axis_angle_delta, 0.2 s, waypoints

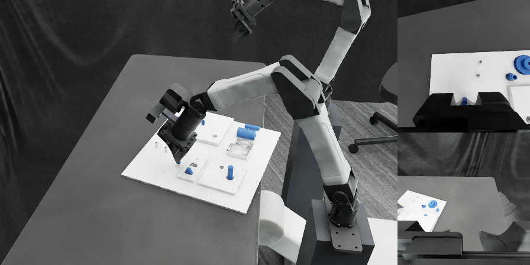R 318 -360 228, 74 4 -67, 2 -100 -4, 74. L 452 97 36, 47 -16 -87, -31 -95 1, 11. Camera 287 999 829, 9 -79 -61, -99 -12 0

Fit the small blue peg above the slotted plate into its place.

left position: 0.0 0.0 0.1; rotation: -0.32 -0.95 0.00 0.1; gripper: 2.5
